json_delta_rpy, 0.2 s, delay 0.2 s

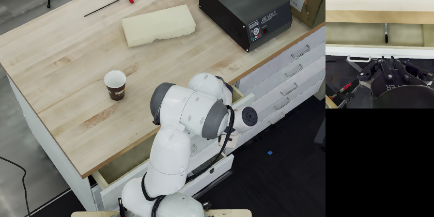R 446 -200 112, 36 31 -88, 61 -79 -2, 29. Camera -568 3 1777, 56 0 -83, -1 -100 0

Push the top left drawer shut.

{"arm": {"position": {"x": 18.0, "y": 14.0, "z": -0.1}}}
